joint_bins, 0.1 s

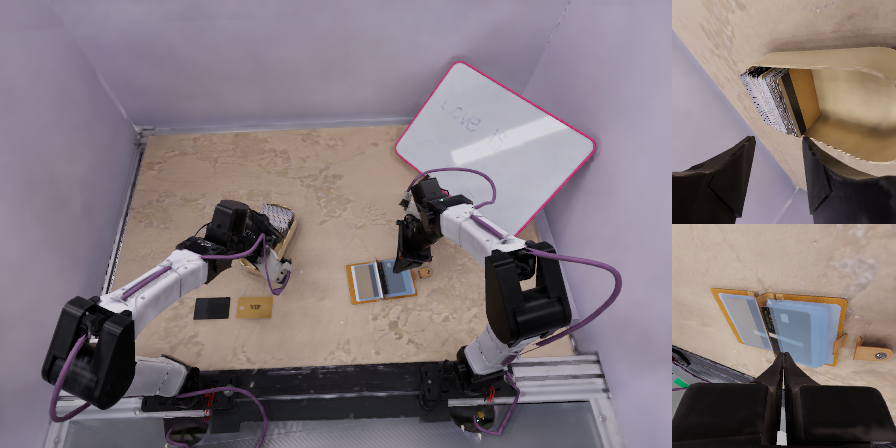R joints 13 96 59 -44 -21 18, 259 -174 51, 5 38 -93, -6 -92 -38, 0. L joints -25 84 46 -13 8 106, 356 153 95, 50 -40 -77, -54 55 -63, 50. Camera -86 -27 938, 47 0 -88, -4 -100 -2

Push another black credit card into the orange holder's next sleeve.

118 134 125 131 116 113 0 128 128 128 128 128 128 144
